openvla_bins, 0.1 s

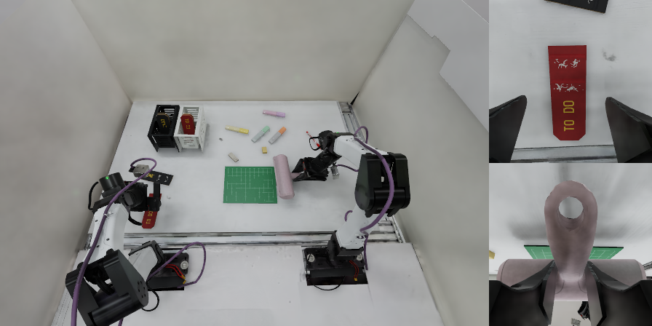R 212 53 902, -34 51 79, 6 85 -53, 29. L -368 147 839, 2 -5 100, 100 5 -2, 88. Camera 852, 0 -52 -85

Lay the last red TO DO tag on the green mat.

128 128 128 128 128 128 0 128 128 128 128 128 128 254
